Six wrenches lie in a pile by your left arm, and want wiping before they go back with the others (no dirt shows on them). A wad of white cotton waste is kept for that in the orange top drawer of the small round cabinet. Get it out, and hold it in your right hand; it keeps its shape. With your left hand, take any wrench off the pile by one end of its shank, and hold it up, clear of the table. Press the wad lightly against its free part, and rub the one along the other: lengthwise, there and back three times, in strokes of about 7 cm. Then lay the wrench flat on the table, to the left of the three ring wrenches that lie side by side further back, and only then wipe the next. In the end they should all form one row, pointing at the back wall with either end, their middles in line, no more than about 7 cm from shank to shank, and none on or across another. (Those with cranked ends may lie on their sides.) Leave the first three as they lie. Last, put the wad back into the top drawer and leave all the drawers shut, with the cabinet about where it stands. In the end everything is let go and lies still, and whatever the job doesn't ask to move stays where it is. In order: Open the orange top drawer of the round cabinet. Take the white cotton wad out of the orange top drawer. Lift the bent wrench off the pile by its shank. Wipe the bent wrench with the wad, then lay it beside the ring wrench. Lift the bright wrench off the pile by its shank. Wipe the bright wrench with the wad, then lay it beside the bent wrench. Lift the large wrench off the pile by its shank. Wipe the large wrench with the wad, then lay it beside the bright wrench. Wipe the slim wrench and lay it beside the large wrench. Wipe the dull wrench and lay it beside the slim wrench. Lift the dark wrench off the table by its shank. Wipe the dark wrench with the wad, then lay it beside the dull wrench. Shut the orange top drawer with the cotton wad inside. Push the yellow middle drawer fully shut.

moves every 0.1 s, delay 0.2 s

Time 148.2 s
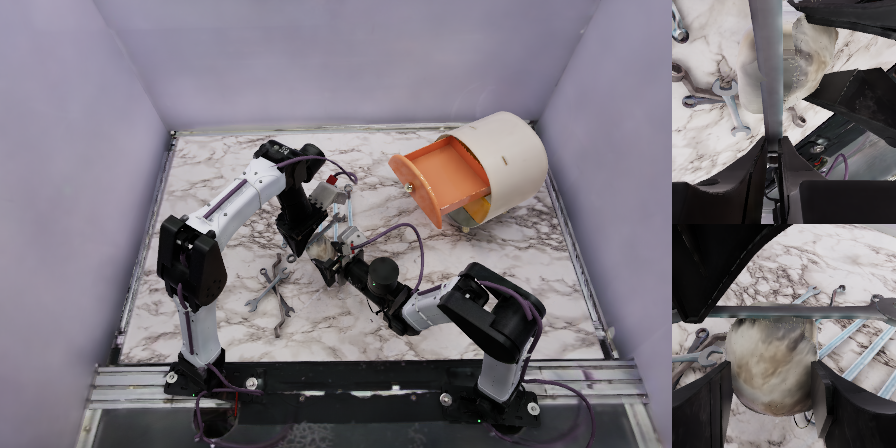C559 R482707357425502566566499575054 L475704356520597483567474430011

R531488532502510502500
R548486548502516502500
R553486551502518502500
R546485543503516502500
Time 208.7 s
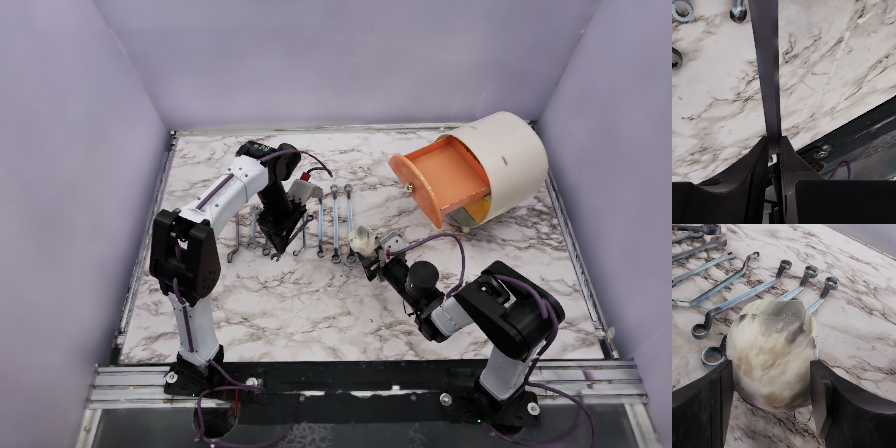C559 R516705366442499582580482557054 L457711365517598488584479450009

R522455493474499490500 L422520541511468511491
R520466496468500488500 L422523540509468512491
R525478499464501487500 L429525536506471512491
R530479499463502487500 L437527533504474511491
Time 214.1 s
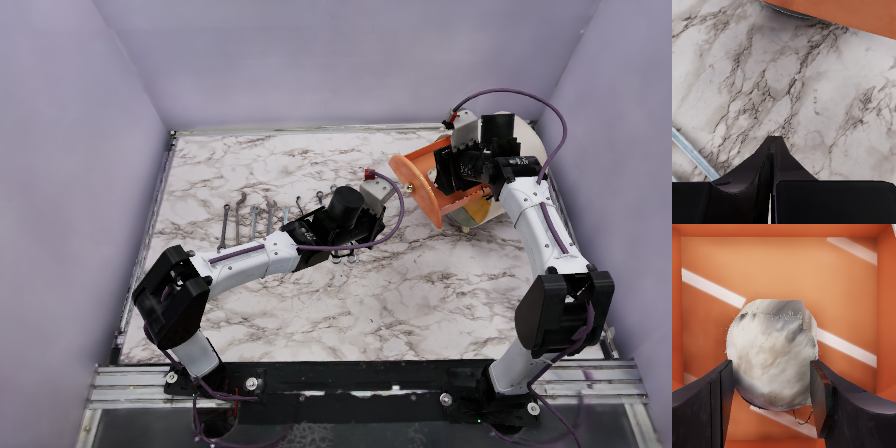C559 R558685395467566568589498545053 L526698372570542557566491426000

L530447513519506486500
L521455508515505489500
L516462503512504492500
L514467502510504493500
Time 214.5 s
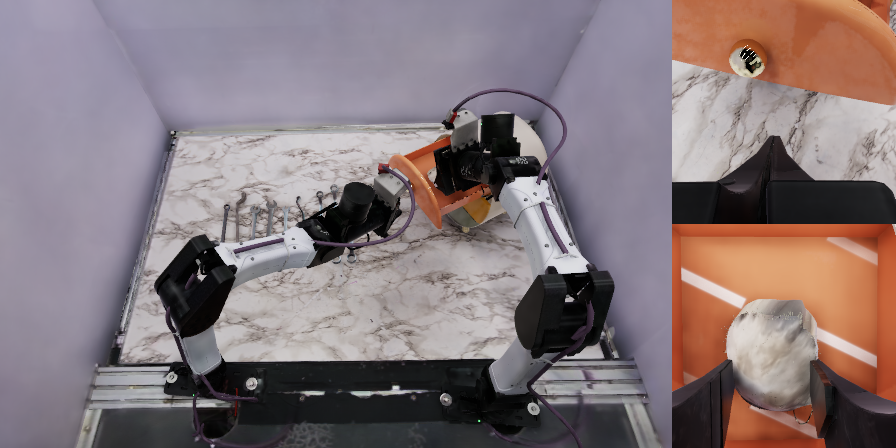C559 R558685395467566568589498545053 L533692378574529560564496423000

L514469501509504493500
L513469502509504493500
L512471502508503493500
L509480500506502495500
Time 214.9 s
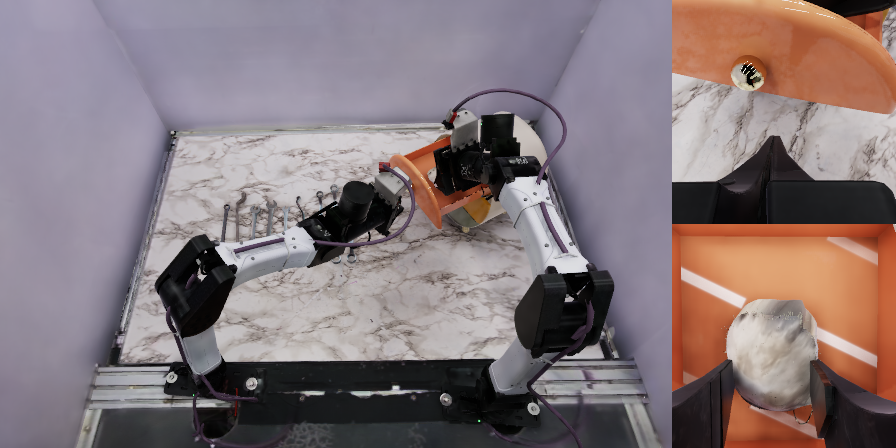C559 R558685395467566568589498545053 L534688378576525560563497422000

L505491499503501498500
L502499499
L499503500
L499503501
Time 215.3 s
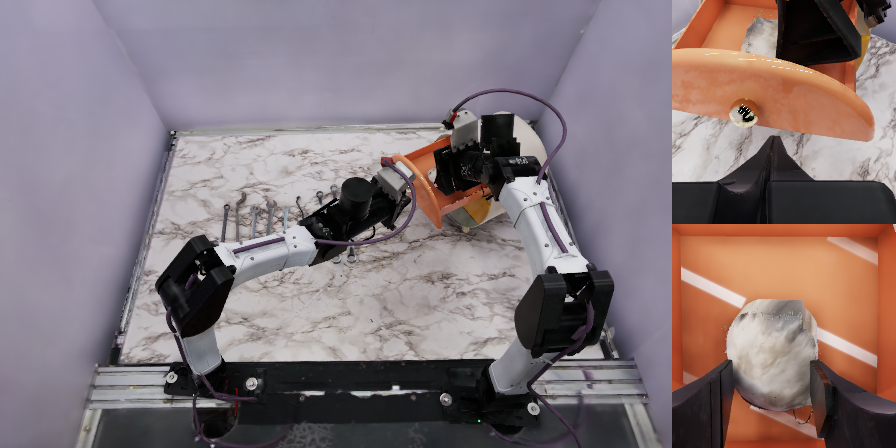C559 R558685395467566568589498545053 L537683378578518560561499421000

L499503500
L499503500
L499503500
L498503500
L499503500
L499503500
L499503500
R500500499500500500517 L499503500
R500500499500500500517 L499502500
R500500499500500500515
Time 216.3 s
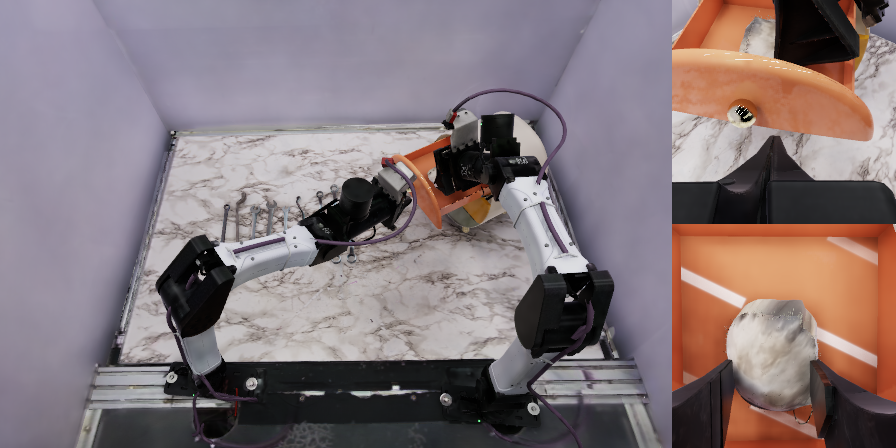C559 R558685395467566568589498545056 L537683378578518560561499421000

hold
hold
hold
hold
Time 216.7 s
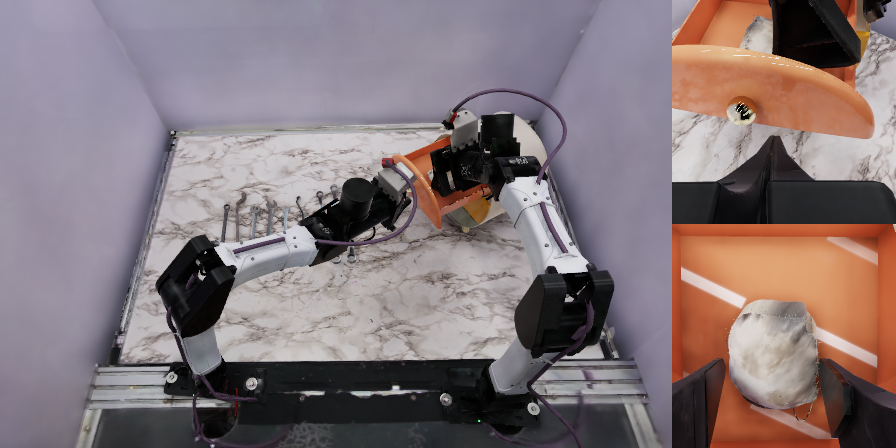C559 R558685395467566568589498545070 L536683378578519560561499421000

R501491498502500502500
R502483496505500503500
R504462492511500506500
R505441488517500509500
R516428493521502512500
R527426501522504515500
R544447518516507518500
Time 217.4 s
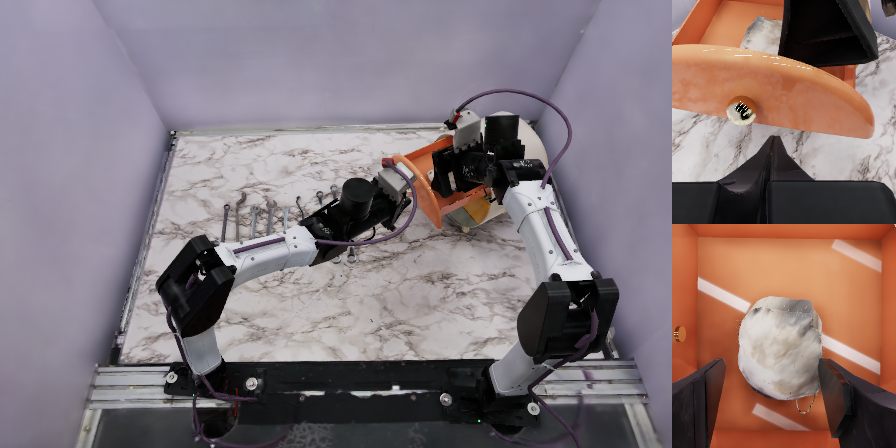C559 R558677392463559572589499546070 L536683378578519560561499421000

R556467533510508521500
R565477544507508524506
R569481551506508525506
R568482549506507526511
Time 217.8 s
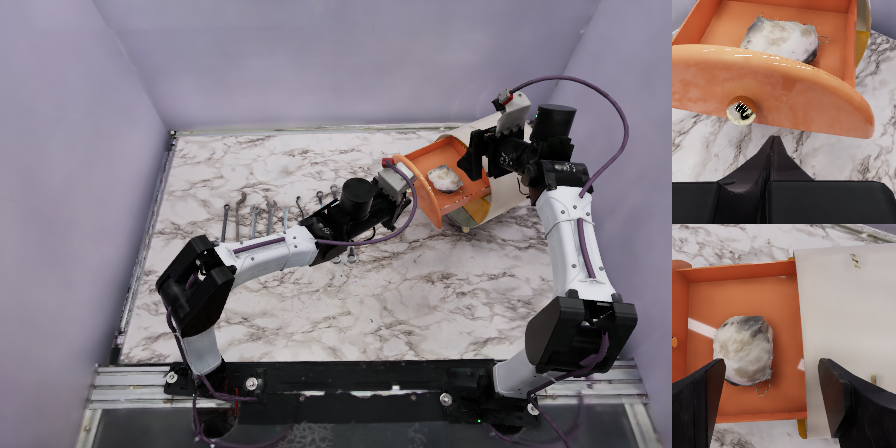C559 R576666399463544582592510537071 L536683378578519560561499421000

R566478547506507526507
R557477540506506523511
R549478535505505520507
R527494524499502515508
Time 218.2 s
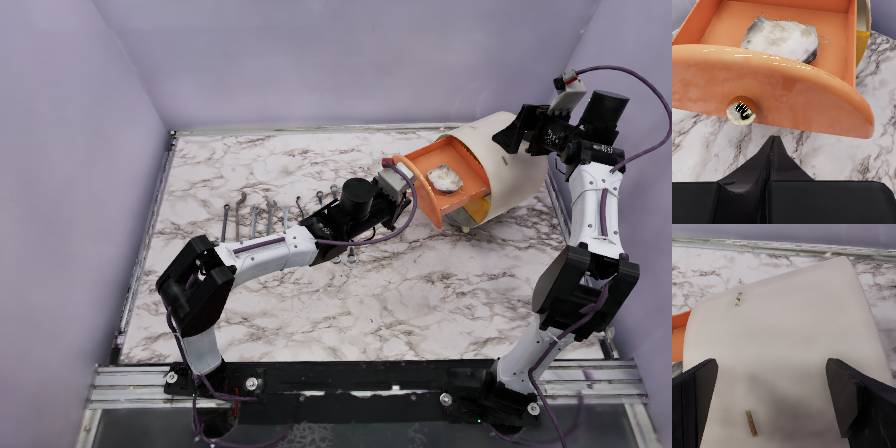C559 R599666414463534587591532527083 L536683378578519560561499421000

R510507517494499510500
R495514509493497505500
R486517504493496502500
R484512499495497501500
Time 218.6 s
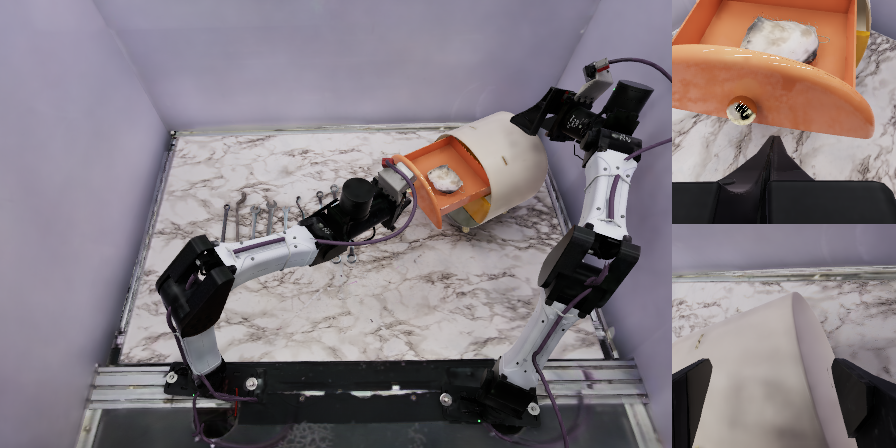C559 R606668422461531587588542524090 L536683378578519560561499421000

R485506498498497500500
R490504498
R495502497
R499495498
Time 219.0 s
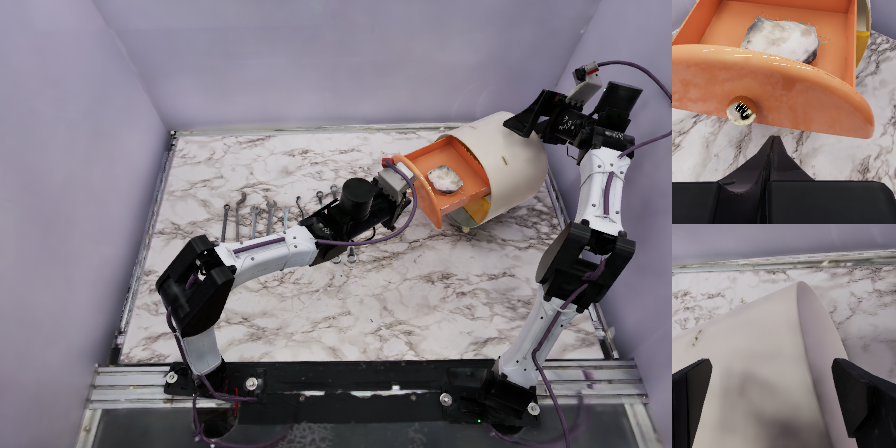C559 R602673422458535584586545524090 L536683378578519560561499421000

R499492498502500498500
R499492498502500498500
R499492498502500498500
R499492498502500498500
R499492498
R499492498
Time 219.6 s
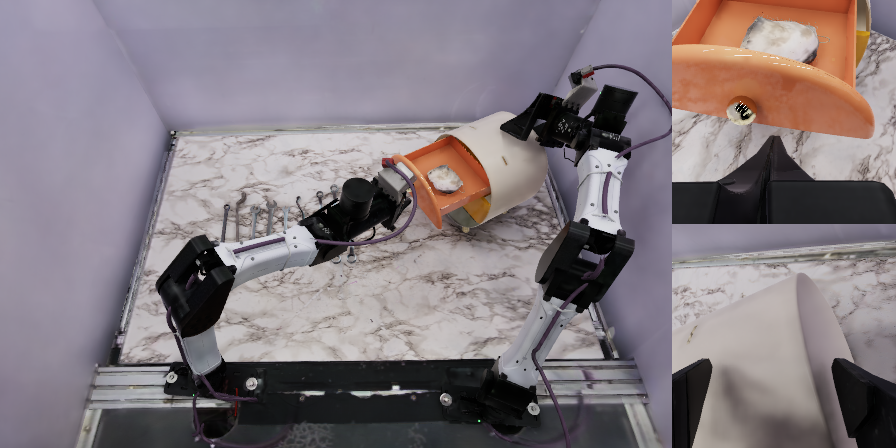C559 R602674422458536584586545524090 L536683378578519560561499421000

R499492498
R500492499
R500494500
R501498501
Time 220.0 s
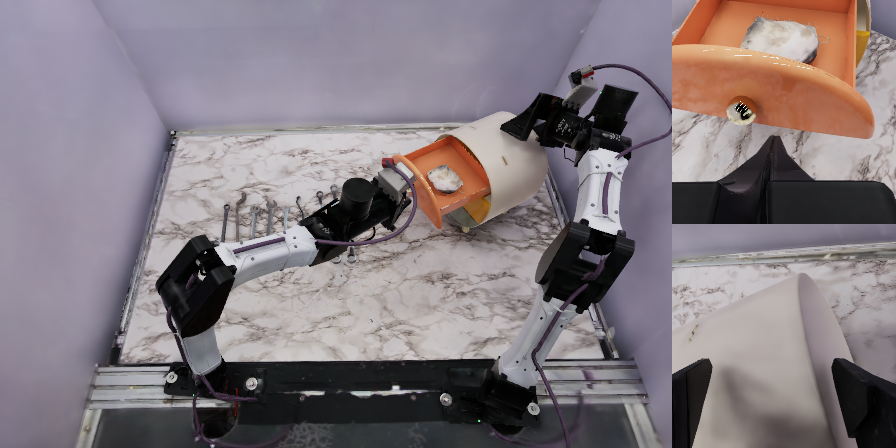C559 R602672421458535584586544525090 L536683378578519560561499421000

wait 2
R500501501 L505499502
R500500501 L510499503
R499500500 L515498506
L518501508
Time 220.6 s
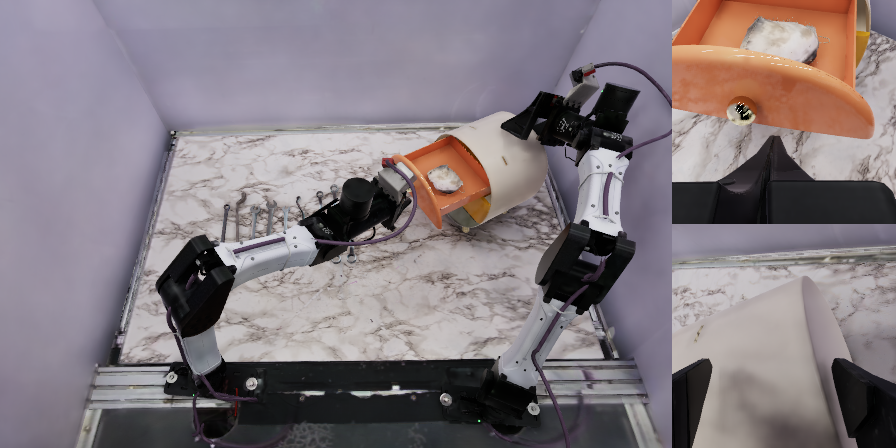C559 R602672421459535584587544524090 L537682379578518560561499421000

R498499500 L524505511
R498499499 L529507514
R498499499 L534507518
R498499499 L537508519
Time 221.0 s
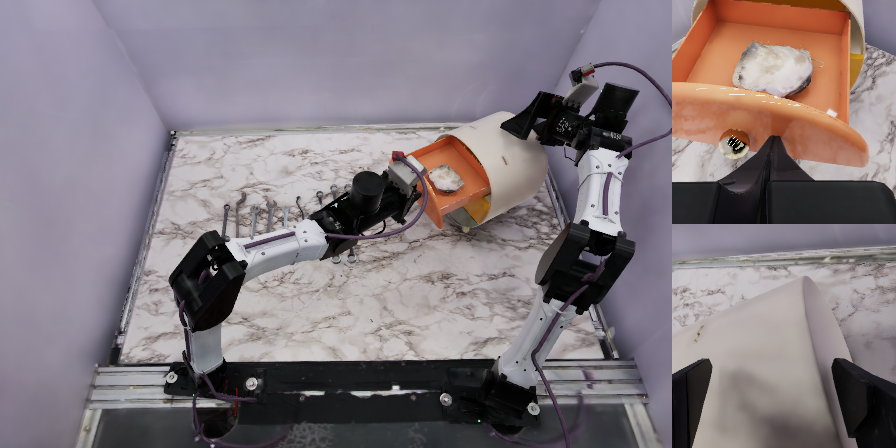C559 R601672421459535584587543524090 L545681382579517559560499420000

R498499498 L538508520
R497499498 L538508520498499502500
R497498498 L537508520498499502500
R498498499 L537508520498499502500
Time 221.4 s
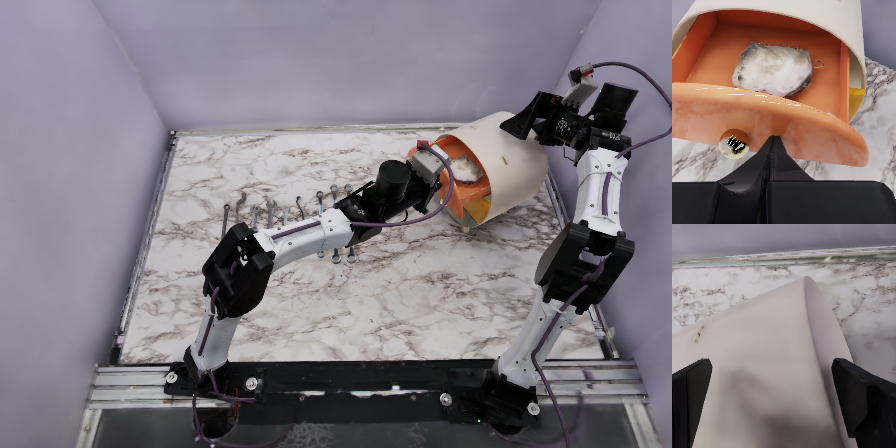C559 R601672421459535584587543524090 L557681388579516559560499420000

R498499499 L531508517498499503500
R497500499 L526509515498499503500
R496501498 L518509511498498503500
R496500498 L513509509498498503500
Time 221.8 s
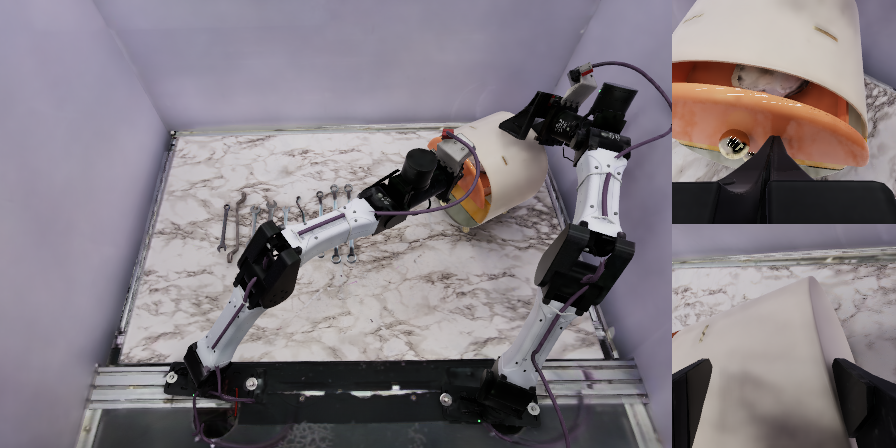C559 R600671421459535584587543525090 L569681394580516558559498420000

R497499498 L507509505498498503500
R496499498 L503510503498498503500
R494499496499498502500 L501511502499498502500
R493499496499498503500 L500511502
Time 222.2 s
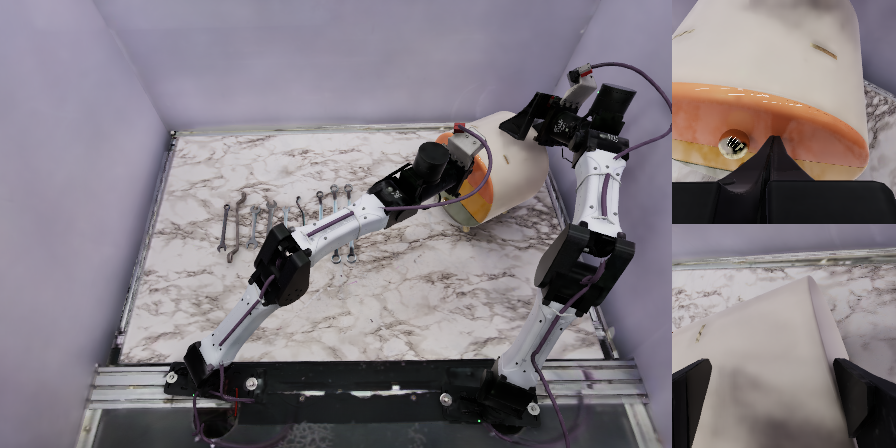C559 R601672421461535585588541524091 L572680396579517558560498420000

R493499496499498503500 L500511502
R493499496499498502500 L500511502
R494499496499498502500 L500511502
R494499497499498502500 L500511502
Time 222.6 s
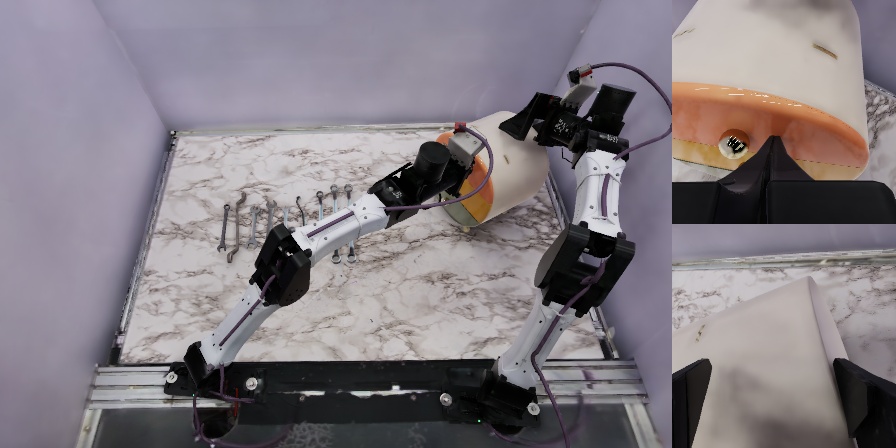C559 R601672421461535585588541524091 L572680396579518559560498420000

R494499497499498502500 L501511502
R494499497499498502500 L501510502
R494499497499498502500 L501510502
R495499497499498502500 L501510501
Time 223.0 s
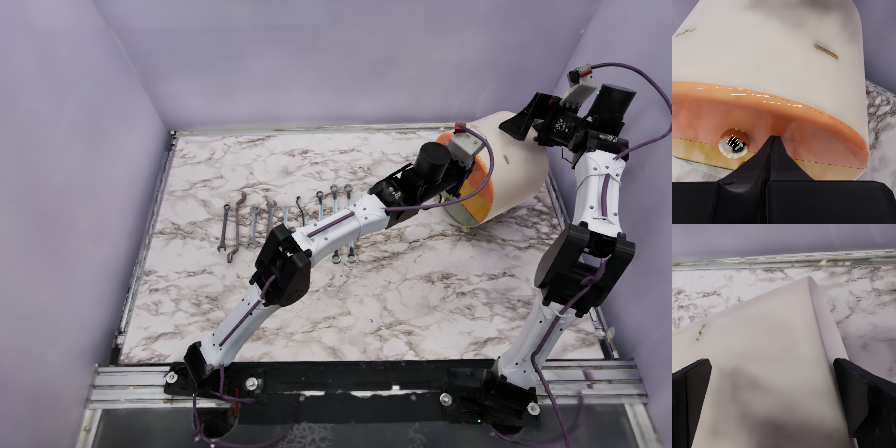C559 R601672421461535585588541524091 L572680396578518560561498421000

R495499497499498502500 L501510501
R495499497 L501510501
R495499497 L501510501
R495499497 L501510500
R495499497 L502510500
R495499497 L502510500
R496499497 L502510500
R496499498 L502510500
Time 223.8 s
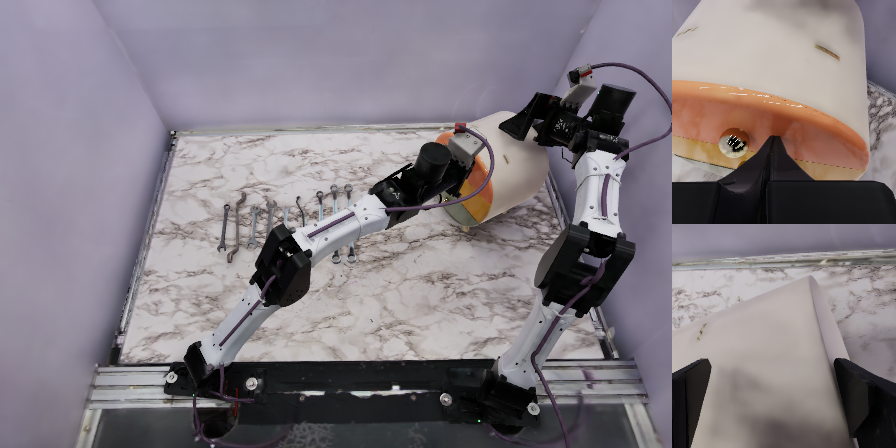C559 R601671421461535585588541524092 L572680397578518560562499421000

R496499498 L502509500
R496499498 L502509500
R496500498 L502510500
R496500498 L502509500
R496500498 L502509500
R499499500 L499507498
R503499502 L497503496
R507498504 L494501495
R510498506 L492497492
R514496510 L488493489499503502500
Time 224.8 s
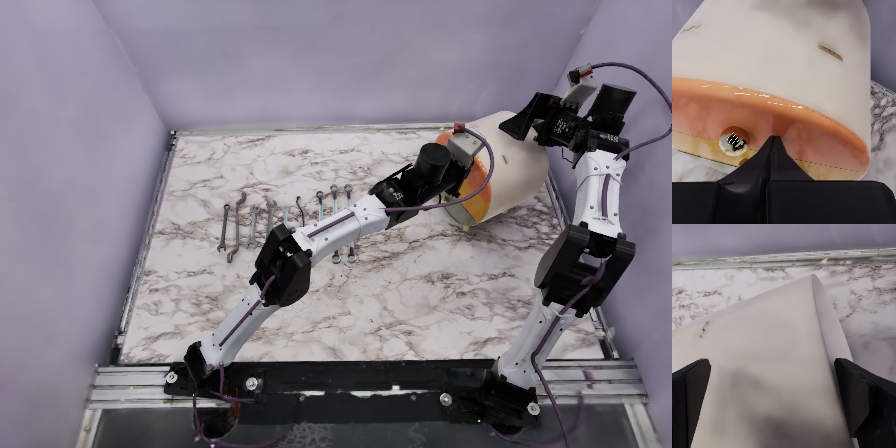C559 R601671420461536585588542523092 L571681397577517562563499422000

R518496513 L484489486498503502500
R522490513504500499500 L474480481499504500500
R529489513504503498500 L466464477501503497500
R529483509504506497500 L459445473504503494514
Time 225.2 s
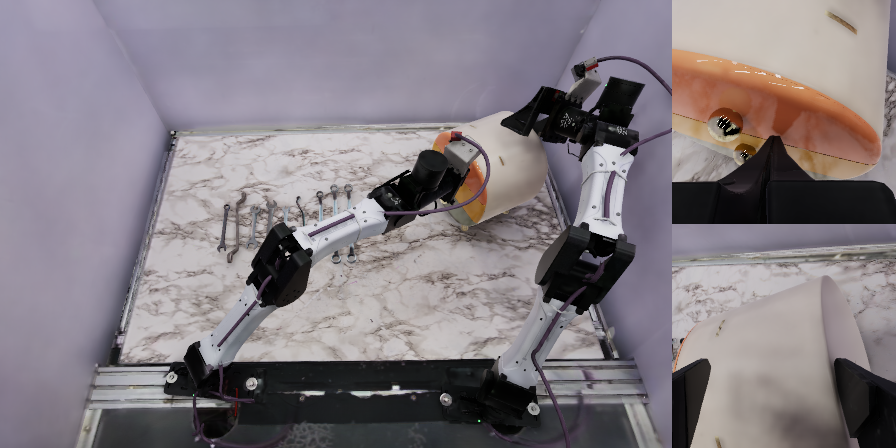C559 R599665419455534582584546528092 L568692395575526561563500422000

R532476505505508497500 L458430475507503489510
R535484499504511496500 L466431481507503488540
R537492494503513496500 L474443487507502490534
R537501495502513495500 L484456495505502492528
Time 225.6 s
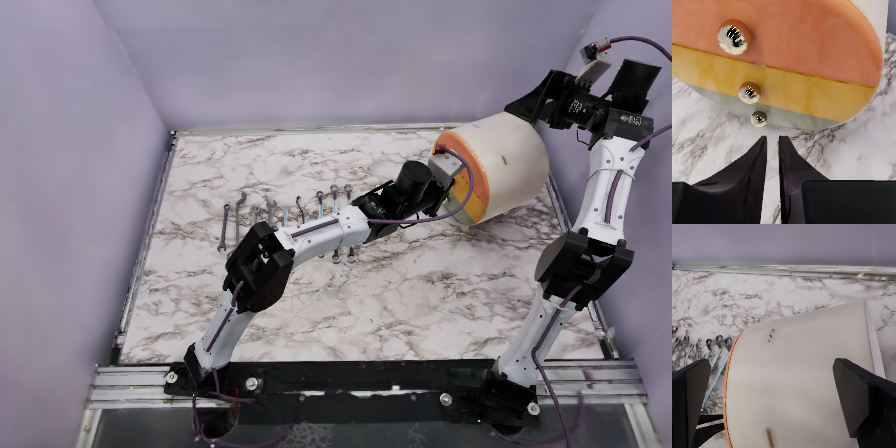C559 R596651416450528582581547534092 L557688387576527560562499422017

R535499496503513494500 L488470498504502495505
R535497505506512491500 L490474499503502496500
R536504511505511491500 L491471500503501496500
R538509517505511491500 L491469500503501495500
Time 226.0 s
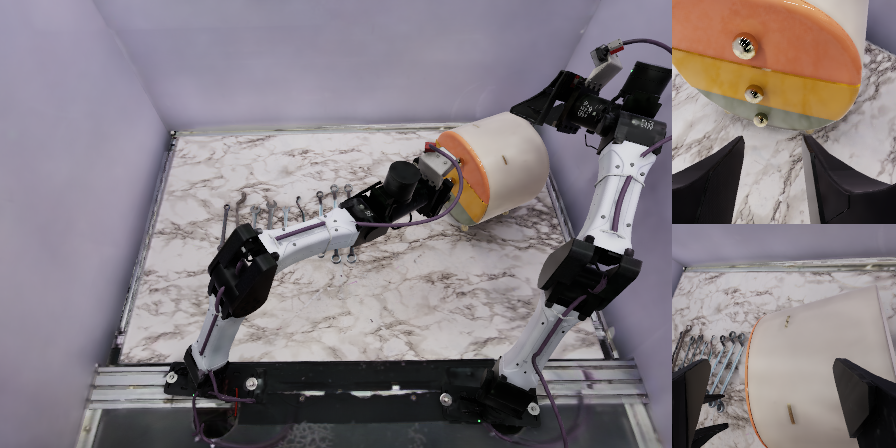C559 R596649409450529582580551531092 L555685386577524560562499421045

R539513519504512491500 L490469501503501496500
R540513520504512491500 L491470500503501496500
R540513520504512491500 L493474500503501496500
R538511519504512491500 L496485499
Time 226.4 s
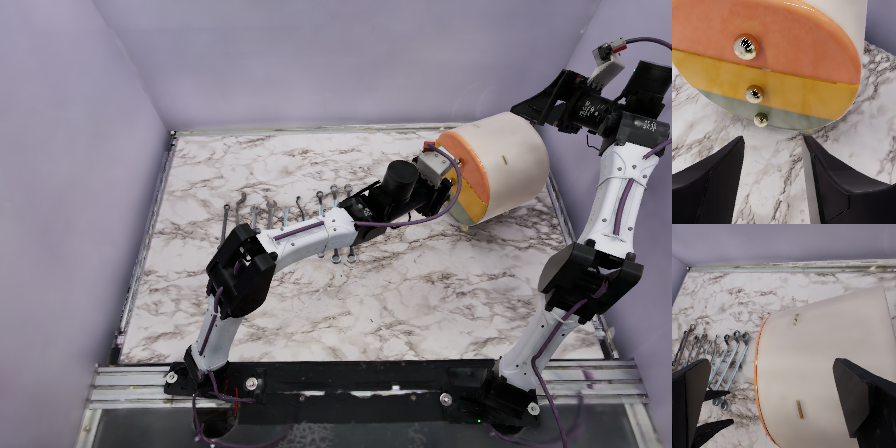C559 R596648409450528582580551532092 L554681386577522559561498421045

R532511519503510492500 L500498498
R522512517502508494500 L502510499
R514511514501505495500 L501513500499500503500
R508505508501503497500 L501511501
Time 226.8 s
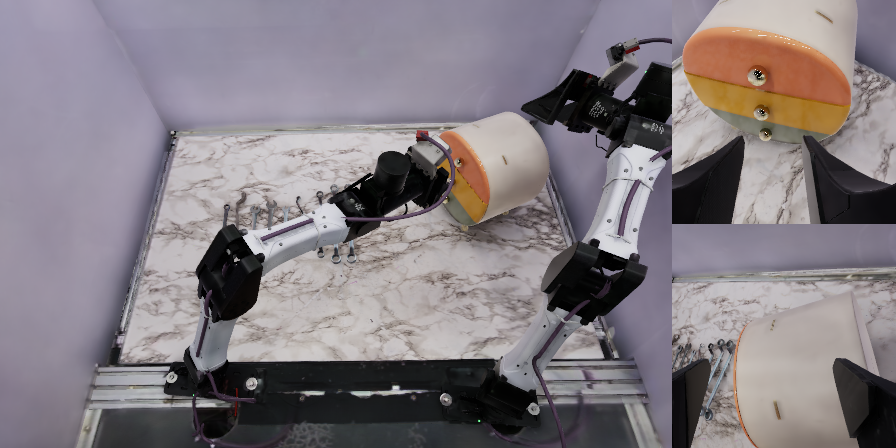C559 R603650411457528586584546527092 L553674386579517559560498420045

R502499503 L502509501
R499497500 L502509501
R498498499 L502509501
R497498499 L502509501
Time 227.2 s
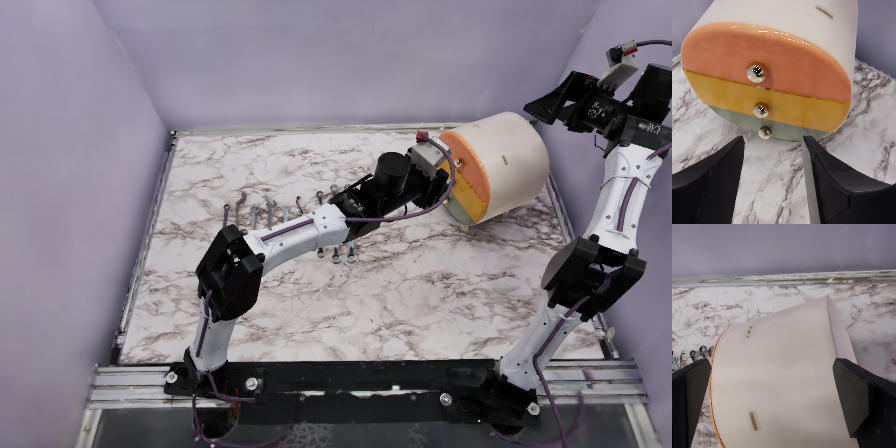C559 R606651414461528588587543525092 L553674386579517559560498420045

R497498498 L502508501
R497498498 L501508501
R497498499 L501504500
R497498499
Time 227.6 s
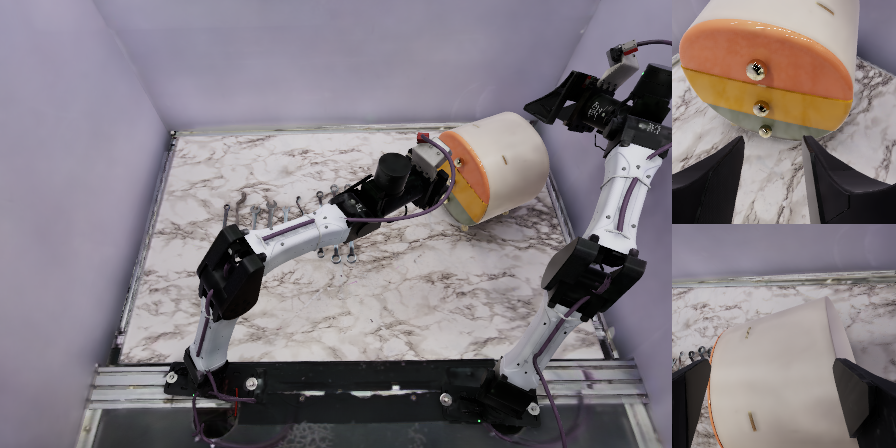C559 R606651414461528588587543525092 L553676386578519559560499420045

R497498498 L500498499
R498498499 L500498499
R497498499 L501497499
R497498499 L501497499
